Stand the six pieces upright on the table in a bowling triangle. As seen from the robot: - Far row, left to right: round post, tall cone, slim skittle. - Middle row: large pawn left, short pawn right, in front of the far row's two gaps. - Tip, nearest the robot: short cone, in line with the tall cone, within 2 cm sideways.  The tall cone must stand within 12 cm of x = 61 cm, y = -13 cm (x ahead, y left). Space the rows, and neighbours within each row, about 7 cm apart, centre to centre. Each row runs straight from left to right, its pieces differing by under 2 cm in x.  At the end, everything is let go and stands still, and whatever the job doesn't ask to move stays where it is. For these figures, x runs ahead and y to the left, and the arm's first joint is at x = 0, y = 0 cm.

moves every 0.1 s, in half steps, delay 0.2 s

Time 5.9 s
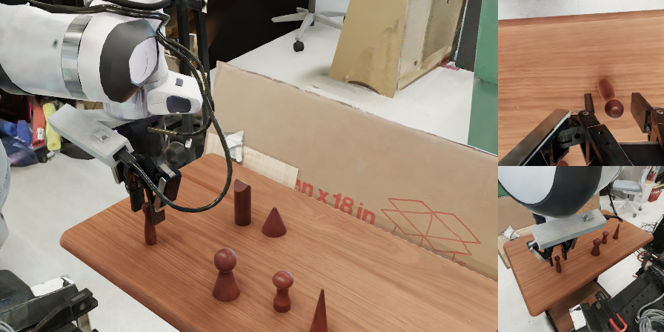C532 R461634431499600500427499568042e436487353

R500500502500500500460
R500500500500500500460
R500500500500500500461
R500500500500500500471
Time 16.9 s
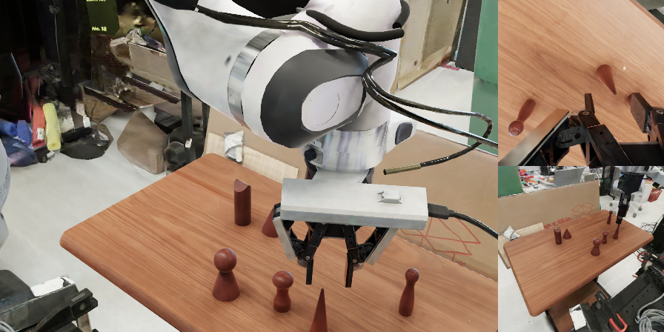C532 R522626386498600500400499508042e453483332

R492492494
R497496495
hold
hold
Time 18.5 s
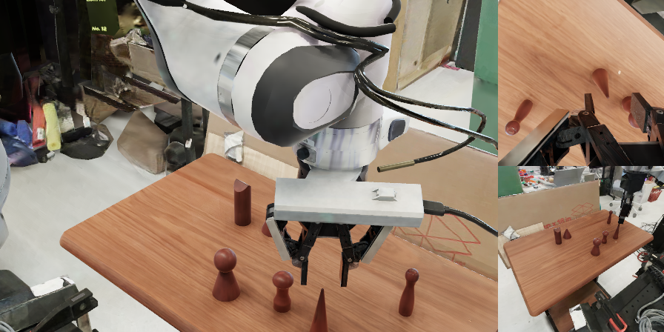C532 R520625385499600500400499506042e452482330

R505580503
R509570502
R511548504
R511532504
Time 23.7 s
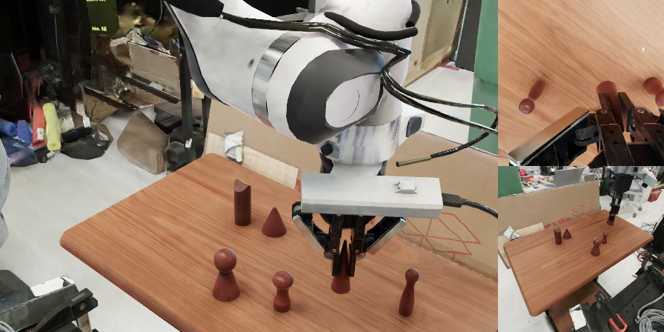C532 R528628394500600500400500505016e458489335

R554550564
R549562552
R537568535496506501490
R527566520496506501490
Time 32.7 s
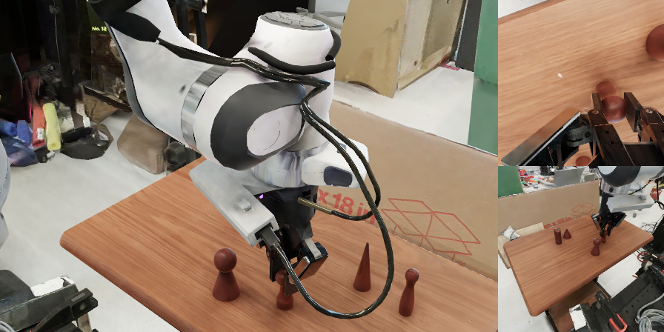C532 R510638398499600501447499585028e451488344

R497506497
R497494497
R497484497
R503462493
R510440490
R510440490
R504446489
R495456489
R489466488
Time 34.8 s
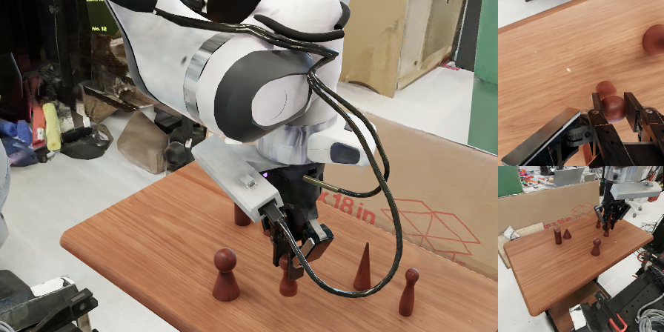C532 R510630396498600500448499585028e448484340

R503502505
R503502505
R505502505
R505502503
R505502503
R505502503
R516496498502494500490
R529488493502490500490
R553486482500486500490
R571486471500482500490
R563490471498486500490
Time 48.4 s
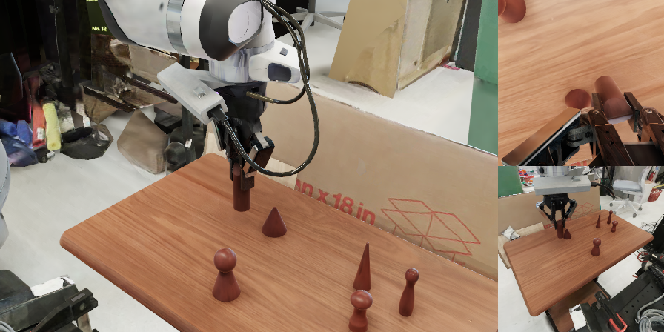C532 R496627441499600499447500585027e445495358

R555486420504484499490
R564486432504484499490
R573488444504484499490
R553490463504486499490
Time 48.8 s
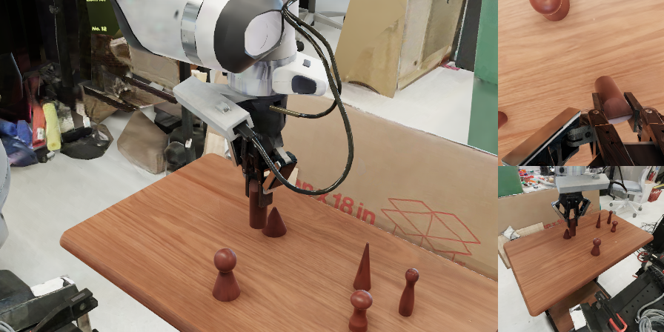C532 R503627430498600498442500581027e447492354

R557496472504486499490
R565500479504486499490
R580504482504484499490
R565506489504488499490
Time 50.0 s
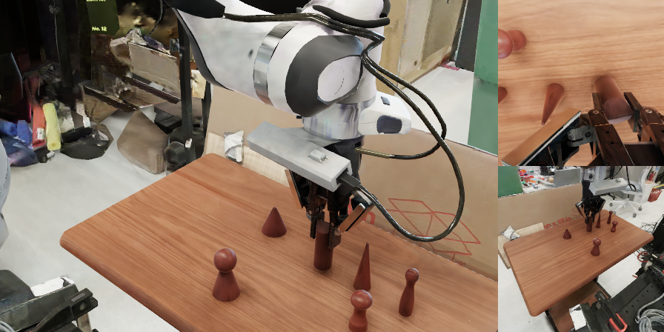C532 R525635417498600498429500570027e458499352

R507506515504494499490
R507506515504496499490
R507506515504496499518
R505506513504496499518
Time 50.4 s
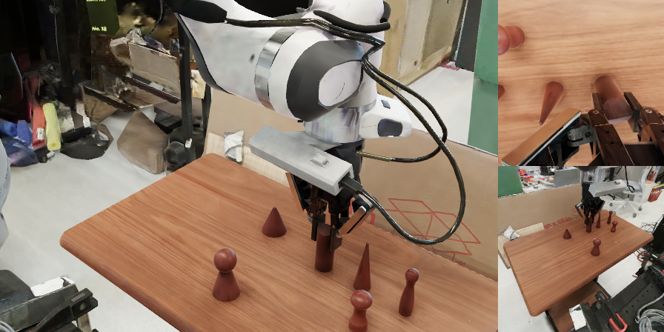C532 R525636418498600498428500570027e459500352

R505506511504496499518
R504504507504498499511
R503502503
hold
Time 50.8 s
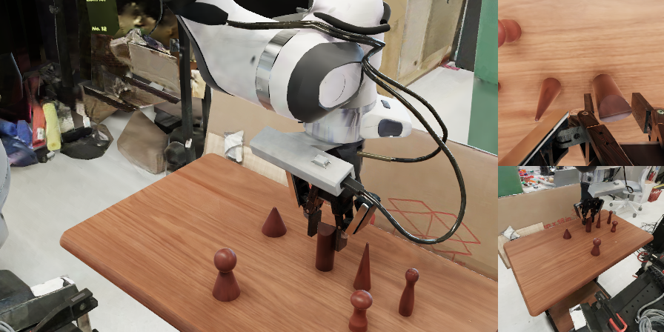C532 R526637419498600499427499569044e459501352

hold
hold
hold
hold
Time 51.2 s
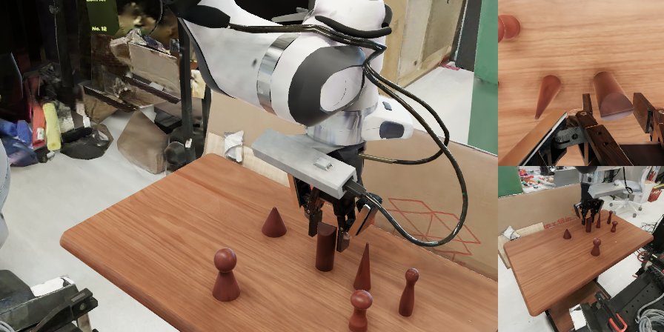C532 R526637419498600500427499568045e460501352

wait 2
R497476497
R495454495
R488412501
R477376507
R452390523497500503505
R433420538495502503505
R417456550495502503500
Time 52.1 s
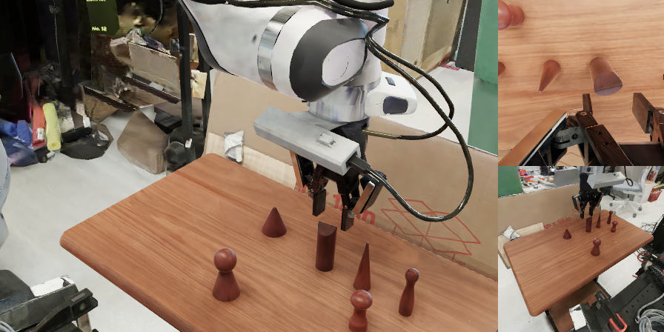C532 R527627422500600502427499568046e457498351

R430486535493504504500
R436514533493506504506
R443528530493506504506
R448538531493506504500
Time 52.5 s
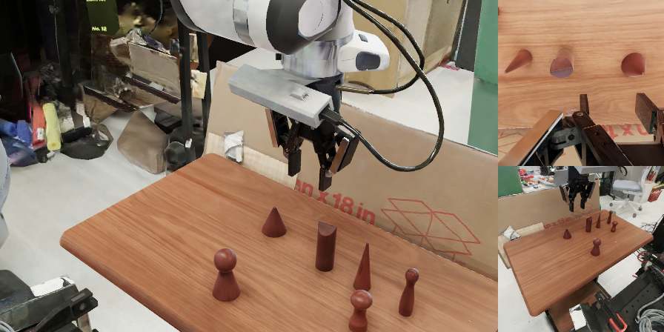C532 R519619431500600503425498566051e452494351

R452540534494506501500
R467542528496506501505
R485542522496506499505
R495540515498506499500
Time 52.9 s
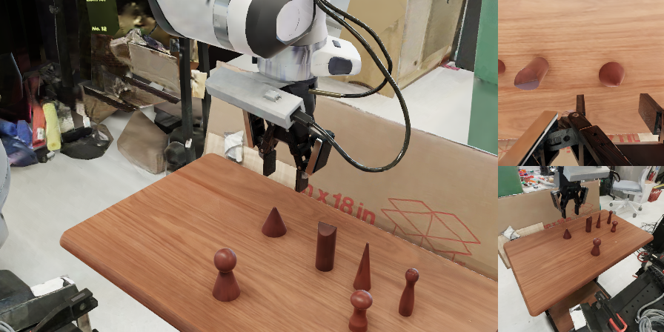C532 R510623436498600501425498567057e451495354

R501536512498506499500
R502530510497506497500
R500526510497506497500
R500524510497506497500
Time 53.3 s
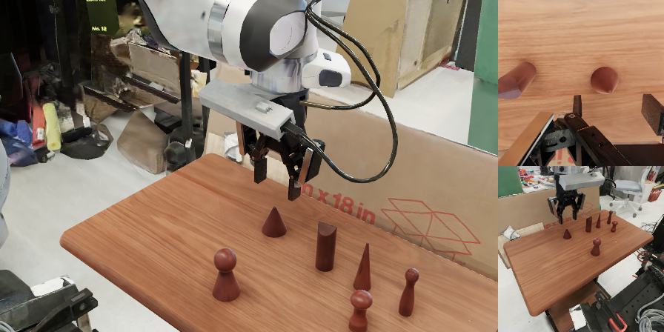C532 R509628438497600501426497567062e452498356

R500524510497504497500
R500522510497504497500
R502518508497504497500
R504512507497504497500
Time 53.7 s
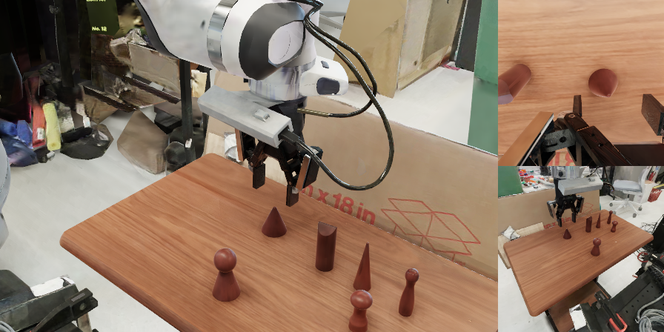C532 R508631438497600501426497567062e452500358

R505508505497506497500
R505506505497506497500
R505506503497506497500
R503506503497504497500
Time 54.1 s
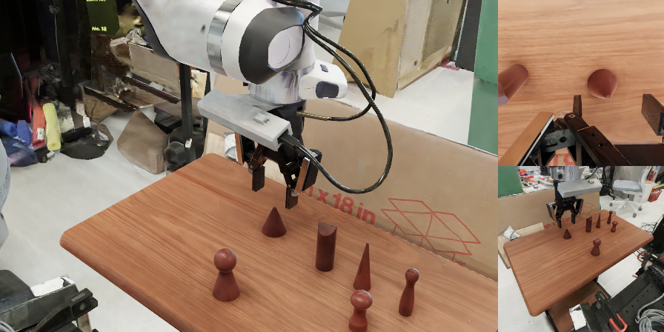C532 R508632439497600501426497567062e452500358

R502506501
R502504501
R504502499
R504500499
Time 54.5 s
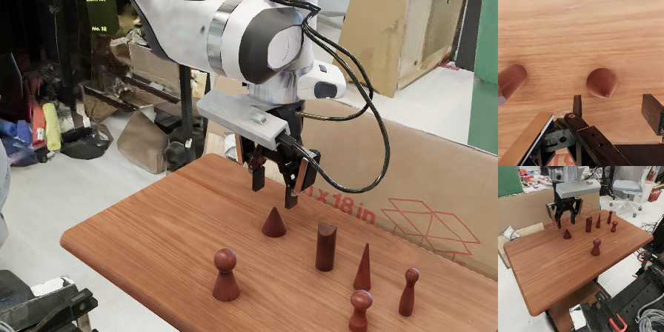C532 R508633439498600500427498568062e452501359

R503498497
hold
hold
hold
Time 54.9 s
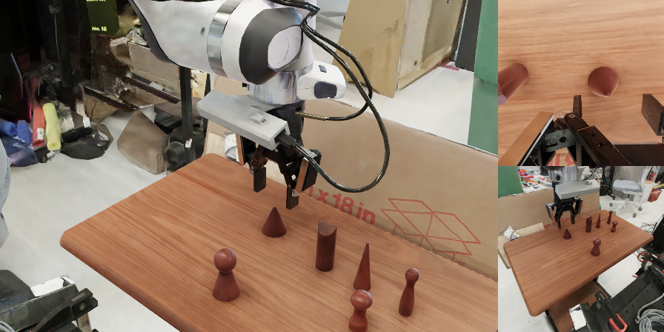C532 R508633439499600500427499568062e452501359

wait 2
R498512499
R498526499
R498546499
R498560500
R501564504
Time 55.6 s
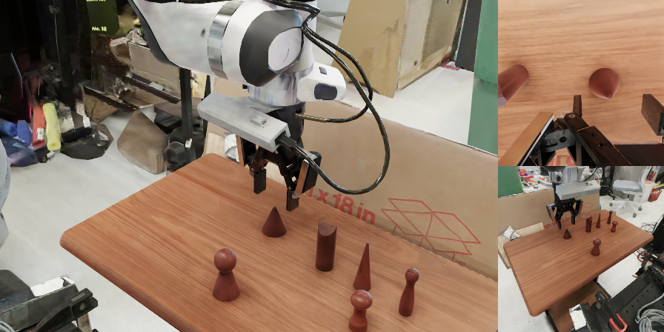C532 R508634439498600499427499569062e452502360

R503560505
R506544507
R506530509
R506516509
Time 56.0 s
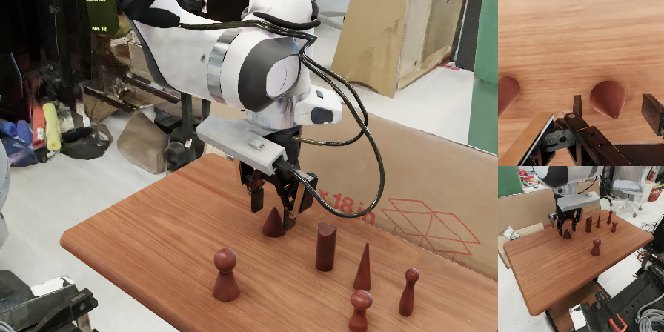C532 R507643438498600499427499568062e454506362

R506506509
R506502507
R505502505
R505504503501500498460
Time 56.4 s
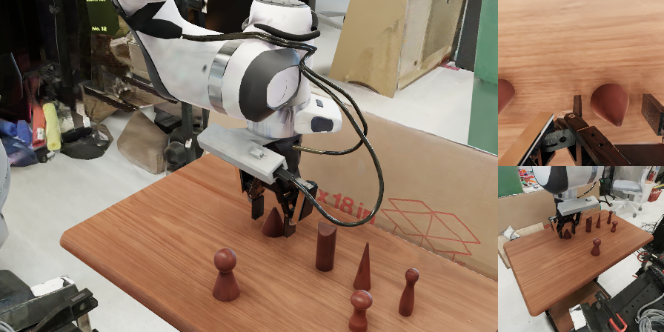C532 R508645439498600499427499568062e455508363

R503504503501500498460
R503504503502500500460
R500504502502500500460
R500502502502500500461
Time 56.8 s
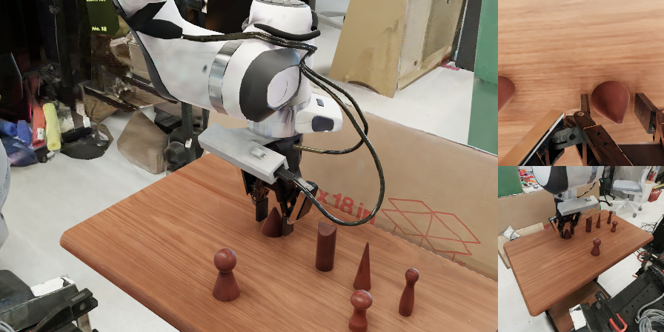C532 R508646439499600499427499568044e455508363

R500500500500500500465
R500500498500500500465
R500500498500500500465
hold
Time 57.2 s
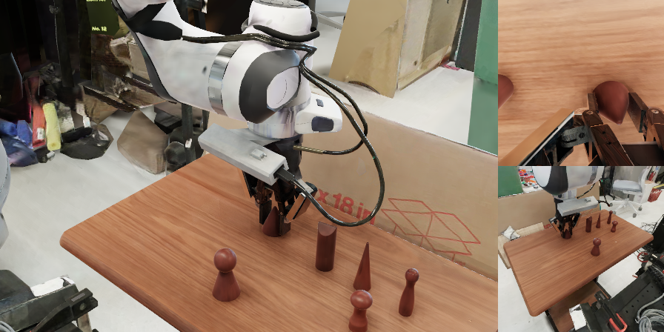C532 R508646439499600500427499568036e455508363

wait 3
R500488498
R498476499
R496450491
R492426483
R490430482
R484446477
R482464475495500505490
R482480475495500505490
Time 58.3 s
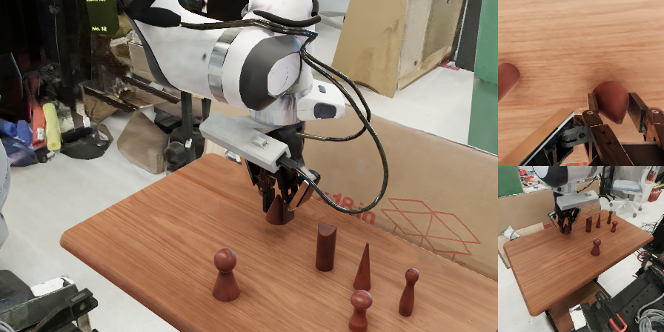C532 R510640441501600502427499568036e454506362

R482484477495500505490
R485486479495500505490
R488484484
R491484490
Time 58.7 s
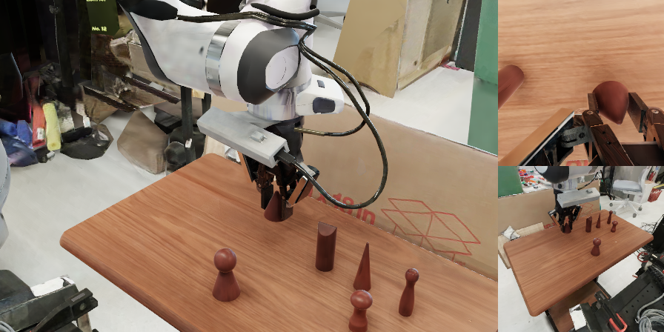C532 R509638439500600501427499568036e453503361

R495490495
R498496499
hold
R499506502
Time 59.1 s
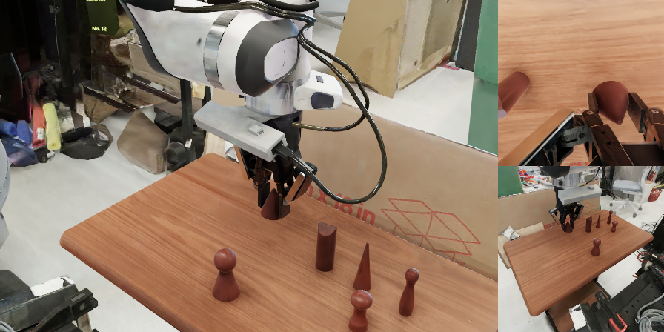C532 R508636437499600499427500568036e452502360

R499506504
R499504506
R499504506
R501504506
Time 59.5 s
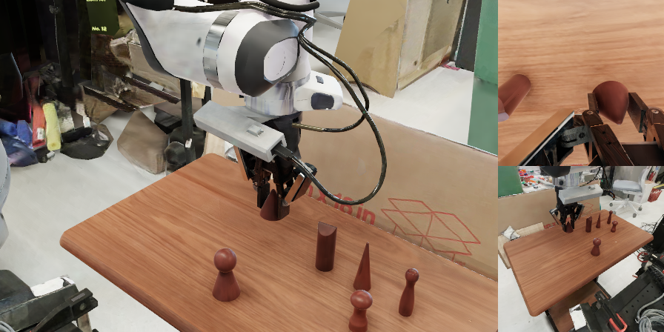C532 R507636437499600499427500569036e452501359

R501504506
R501504506
R503504503
R503504503
R503504503
R503502503
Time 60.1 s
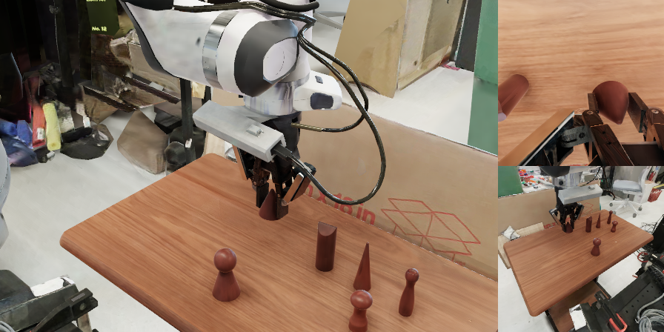C532 R507636437498600499427499568036e452501359

R503502505
R503500505
R503500505
R503500503
hold
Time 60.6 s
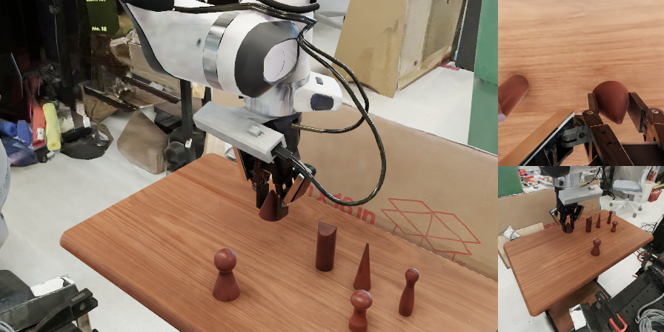C532 R507636437498600499427499568036e452501359

R494494483
R486488464
R483488434
R479486408
R479484390
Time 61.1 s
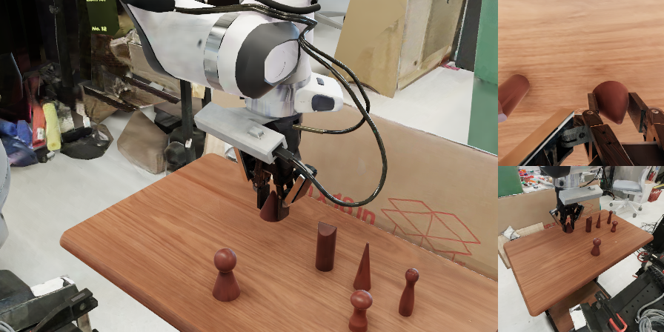C532 R507637436498600499427499568036e452501359

R480480406
R486480403
R489480400
R495482390
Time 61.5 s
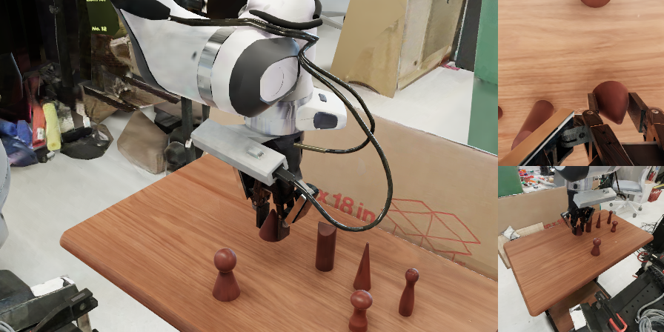C532 R507637425498600499427499568036e452497354

R496482404
R502482401
R504482401
R506484394
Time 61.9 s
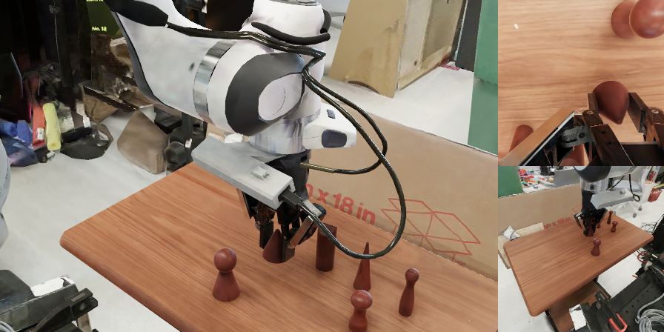C532 R508637413497600499427498568036e452492349

R503484407
R505486406
R507490404
R511492397
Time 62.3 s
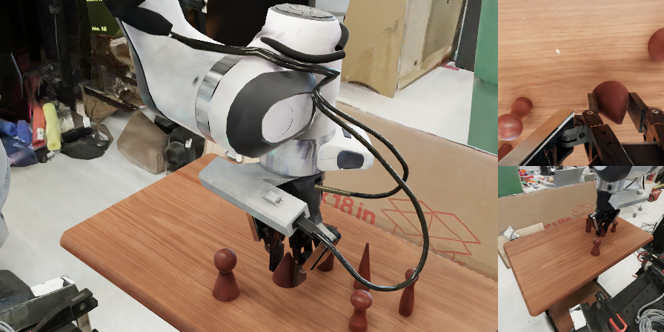C532 R511637401497600499427498568036e453490344

R507492414
R503510423
R499530434
R493540452
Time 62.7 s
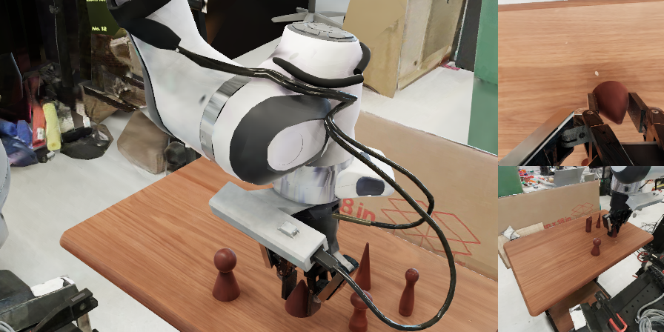C532 R515638389497600500427498568036e455488340

R492546467
R492538481
R493528487
R496514491
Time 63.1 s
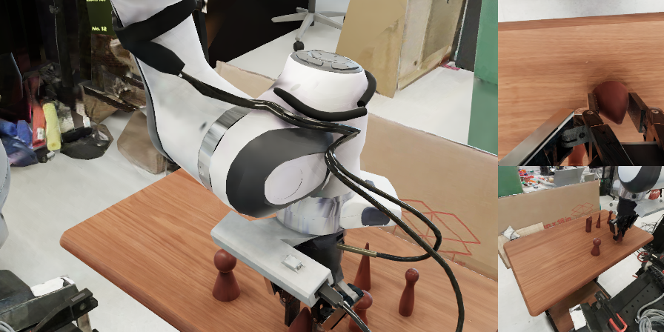C532 R515643383498600500427498568036e457489339

R498504492
R498504490
R498506490
R496506491500500498518
R496506491500500498518
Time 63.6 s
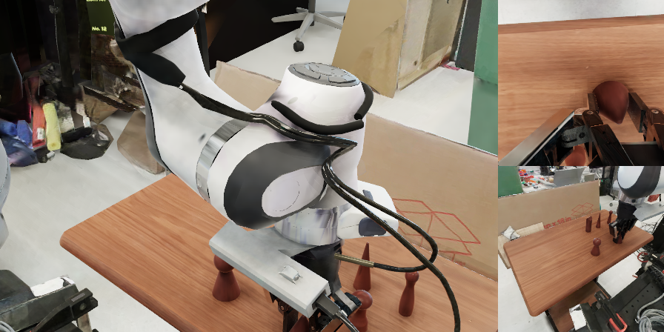C532 R515645382498600500427498568036e458491340

R494506491500500498518
R495502495500500498511
R496496499
R497492503
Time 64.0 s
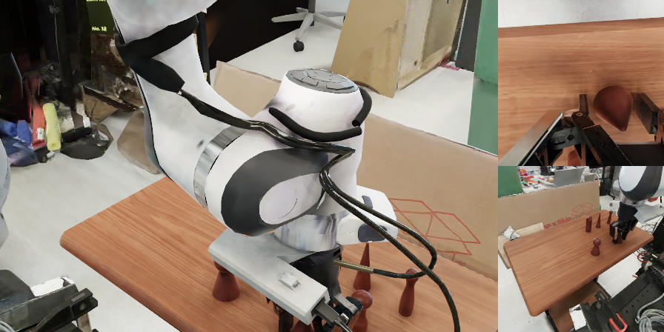C532 R515647381498600500427499568052e458491340

R499492504
R500492502
R500492500
R500492500
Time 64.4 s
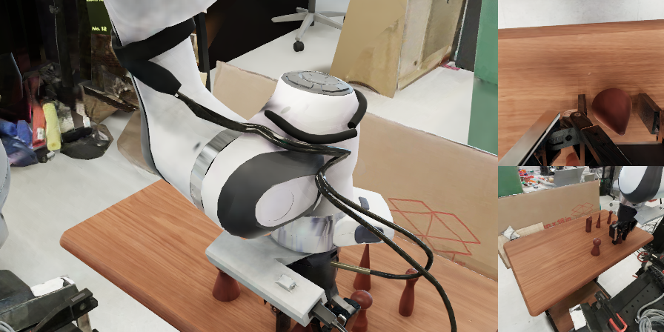C532 R514647381499600500427499568054e458491341

R500492498
R498494499
R498480499
R498464499
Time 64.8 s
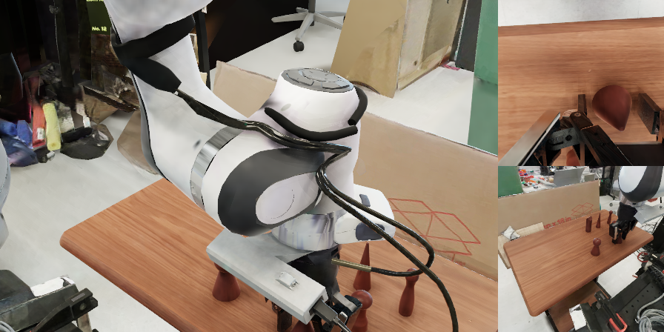C532 R515646382499600500427499568054e458491340

R496428499
R492396500
R470376513
R451370528
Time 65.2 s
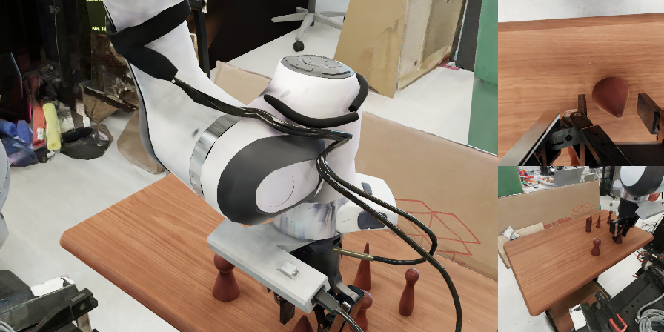C532 R516641382500600501427500568054e455488339

R430400543
R418432554497502505500
R418462554497504505500
R420488555497504505500
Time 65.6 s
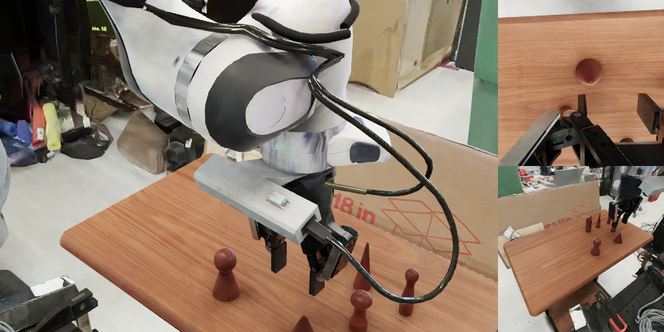C532 R511624387501600502426500567054e445480334

R429500549497504505500
R440506545495504503500
R451506538495504503500
R469504526
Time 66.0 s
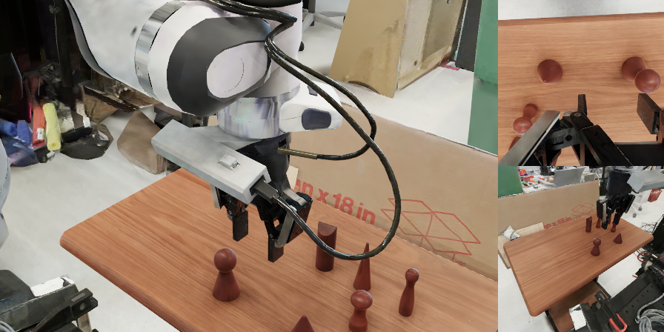C532 R500621396500600502426499567054e439477334

R477510518
R482516512
R484520512
R485522514
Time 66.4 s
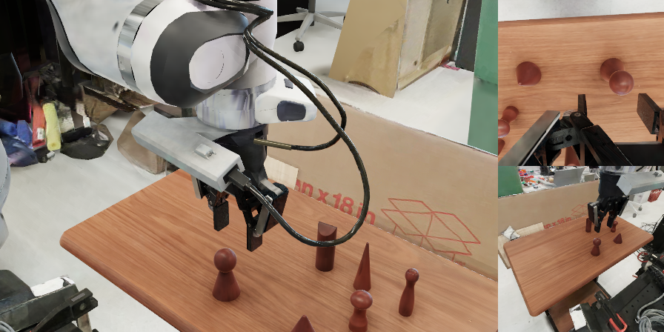C532 R494621401499600502427498568054e438477335

R487522513
R489522515
R490522517
R493522516
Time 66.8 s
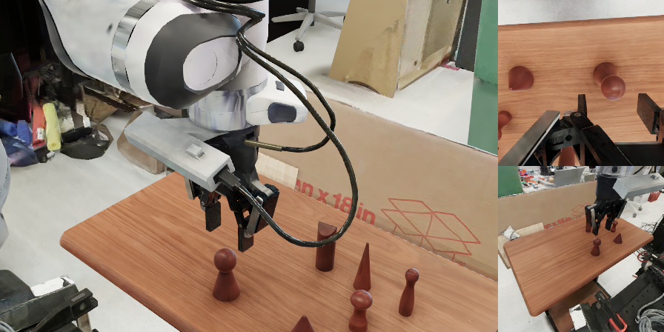C532 R492622402498600501427498568054e438477336

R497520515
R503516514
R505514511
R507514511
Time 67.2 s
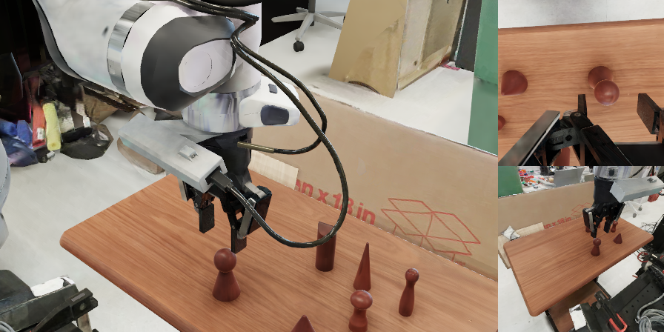C532 R490624403498600501427498568054e438478337

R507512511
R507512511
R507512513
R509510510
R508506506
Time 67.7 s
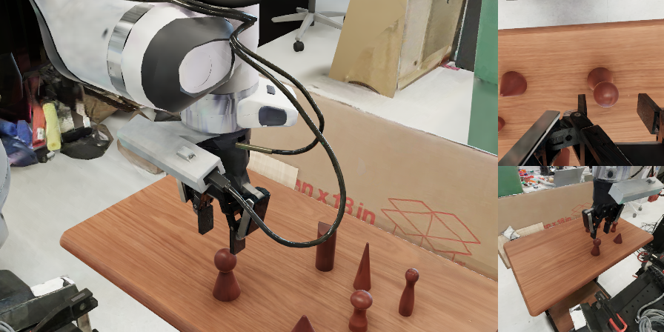C532 R489624403498600500427499568054e438478338

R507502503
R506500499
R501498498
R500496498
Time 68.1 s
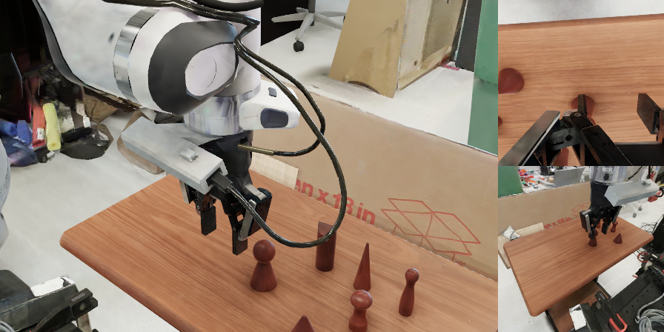C532 R490626405499600499427499569054e439479339

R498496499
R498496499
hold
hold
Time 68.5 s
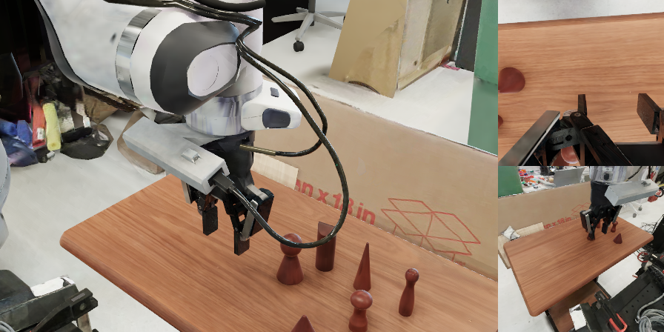C532 R491626405499600500428499569054e440479339

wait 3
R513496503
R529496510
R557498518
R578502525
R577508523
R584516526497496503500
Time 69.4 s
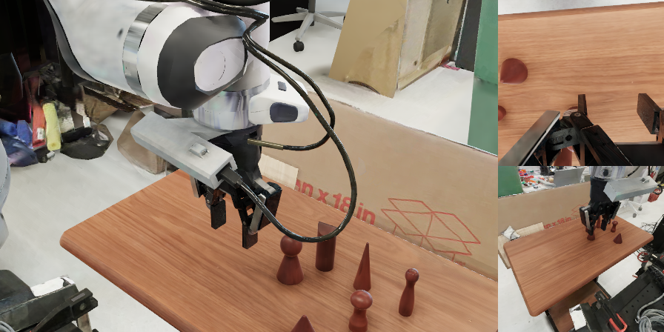C532 R495624406500600501428499570054e441480339

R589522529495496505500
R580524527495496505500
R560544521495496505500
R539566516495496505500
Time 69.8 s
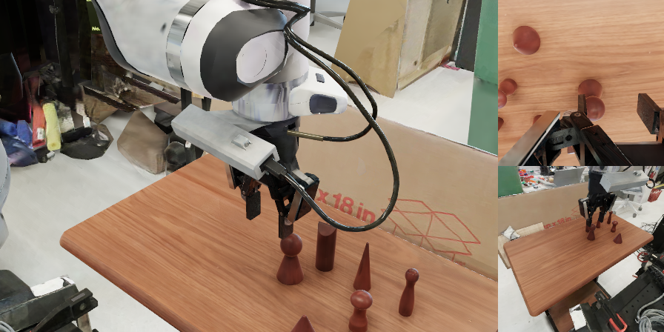C532 R506623410501600502428499570054e445483341

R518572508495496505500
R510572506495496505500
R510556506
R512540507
